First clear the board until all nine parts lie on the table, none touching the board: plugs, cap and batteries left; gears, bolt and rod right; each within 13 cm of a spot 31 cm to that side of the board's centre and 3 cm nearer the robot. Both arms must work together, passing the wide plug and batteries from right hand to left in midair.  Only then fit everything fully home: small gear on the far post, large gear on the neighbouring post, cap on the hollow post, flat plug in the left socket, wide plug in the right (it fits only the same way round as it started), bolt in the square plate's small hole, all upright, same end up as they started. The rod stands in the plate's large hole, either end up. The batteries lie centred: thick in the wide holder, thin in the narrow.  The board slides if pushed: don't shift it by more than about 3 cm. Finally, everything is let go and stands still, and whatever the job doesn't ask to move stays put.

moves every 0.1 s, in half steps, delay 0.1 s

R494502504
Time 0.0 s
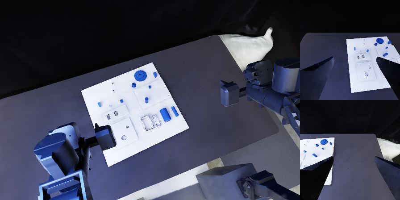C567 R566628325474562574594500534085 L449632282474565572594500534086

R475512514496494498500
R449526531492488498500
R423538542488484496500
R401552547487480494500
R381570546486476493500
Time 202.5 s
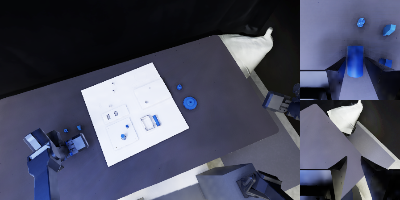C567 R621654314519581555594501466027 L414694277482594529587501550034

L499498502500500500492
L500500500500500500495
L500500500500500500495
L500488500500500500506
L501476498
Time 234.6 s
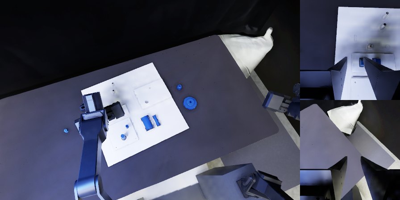C567 R621654314519581555594501466028 L443686310477587543588500547032

L311520431499478502500
L339516429501482503500
L398510450502488501500
L460506478
L493500496
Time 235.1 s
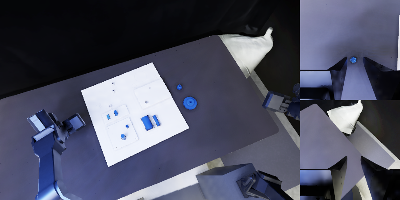C567 R621654314519581555594501466028 L406690296469587539580501560032

hold
hold
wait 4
L498508499
L500516500
L498518499499502502500
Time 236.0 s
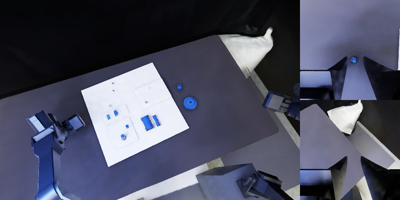C567 R621654314519581555594501466028 L407691297470587539580501560032

L500516500
L500514500
L499512502
L499512502
L500510500
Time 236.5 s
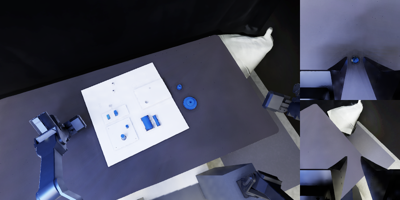C567 R621654314519581555594501466028 L407695297469587539581501559032

L502510501
L500508500
hold
hold
L500500500498500499495
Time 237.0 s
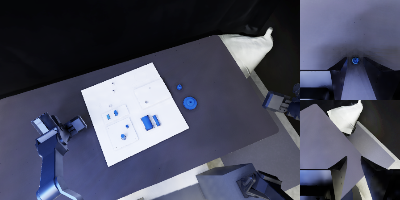C567 R621654314519581555594501466028 L407696297469587540581501559032

L500498500500500500495
L500498500500500500492
L500502500500500500492
L499500502500500500492
L502500501500500500493
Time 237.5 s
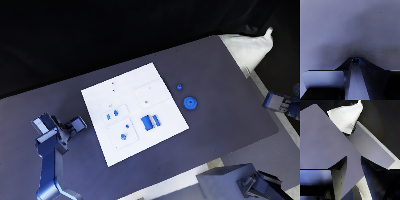C567 R621654314519581555594501466028 L407696296470587539581501559018

L502500501500500500492
L500500500500500500495
L500500500500500500495
hold
L500486500
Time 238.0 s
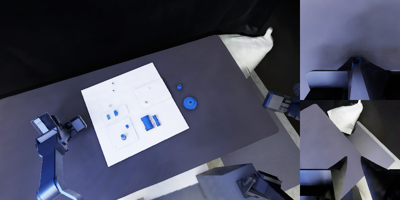C567 R621654314519581555594501466028 L407696297470587539581501559010

L500474500
L500476500
L500488500
hold
hold
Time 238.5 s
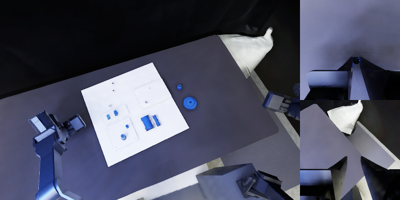C567 R621654314519581555594501466028 L407693297470587539581501559010

hold
L498500499500500500506
hold
hold
L517498515500506500500
L563492558500520500500
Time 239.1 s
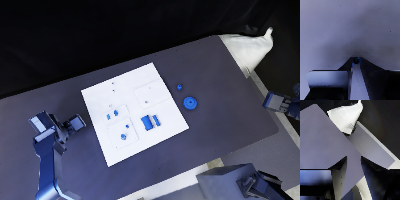C567 R621654314519581555594501466028 L407693297470587539581501559010

L627484605500536500500
L676482627500548500500
L697482615500550500500
L680484587501544498500
L623490549501528498500
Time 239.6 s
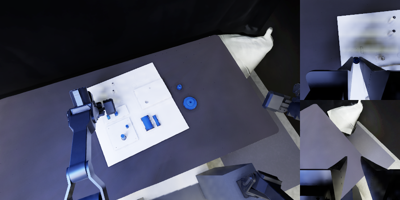C567 R621654314519581555594501466028 L447689323486587548597502525010

L552494521500512500500
L509498504
hold
hold
hold
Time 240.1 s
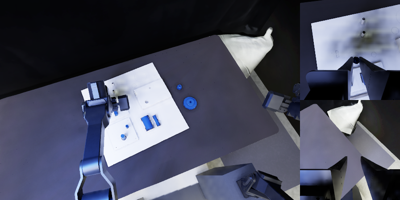C567 R621654314519581555594501466028 L453688325489587548598501520010

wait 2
L500504500
L500510500
L499510497
L499510497
L501506498
hold
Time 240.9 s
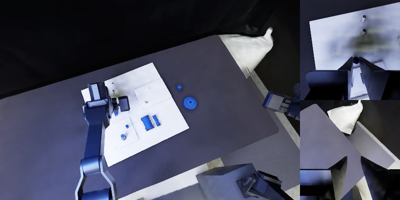C567 R621654314519581555594501466028 L453690325489587548598501520010

L498504499
L500504500
L500506500
L500508500
L500506500
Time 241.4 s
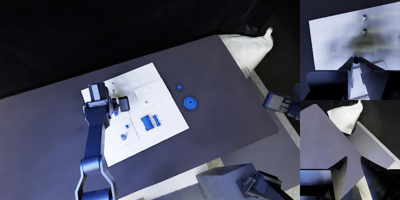C567 R621654314519581555594501466028 L453691325489587548598501520010

L503506499
L501508498
L500510500
L500510500
L500506500
